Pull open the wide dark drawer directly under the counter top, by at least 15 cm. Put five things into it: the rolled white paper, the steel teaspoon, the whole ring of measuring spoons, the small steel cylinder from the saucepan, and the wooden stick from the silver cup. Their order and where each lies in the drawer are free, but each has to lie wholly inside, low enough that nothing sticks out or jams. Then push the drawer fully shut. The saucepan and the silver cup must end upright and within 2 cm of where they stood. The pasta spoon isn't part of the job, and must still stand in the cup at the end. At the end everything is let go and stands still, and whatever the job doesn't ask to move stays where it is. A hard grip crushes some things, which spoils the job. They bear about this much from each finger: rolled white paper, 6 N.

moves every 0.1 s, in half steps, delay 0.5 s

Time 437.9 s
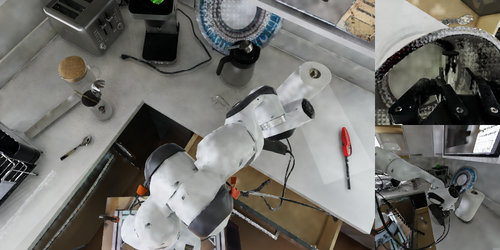C570 R559748328459591501409459512040e500632263

R504516514507502498500
R503514508
R503510505
R502506504
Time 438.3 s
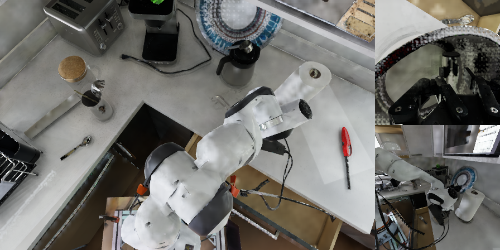C570 R558749328459591501409459511040e500632264

hold
hold
hold
hold
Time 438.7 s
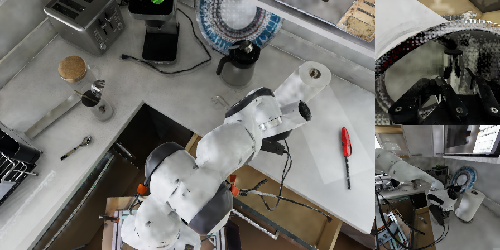C570 R558751330459591504409459511040e500632264

hold
hold
hold
hold
R499498499500500500460
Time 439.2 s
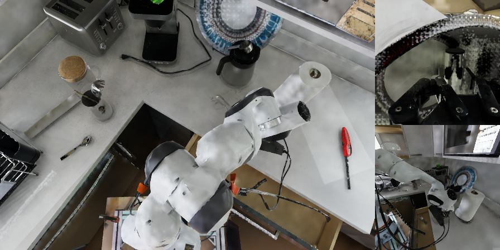C570 R558751330460591504409459511040e500632265

R499498499500500500460
R499498499500500500464
R499498499500500500469
R499498499500500500469
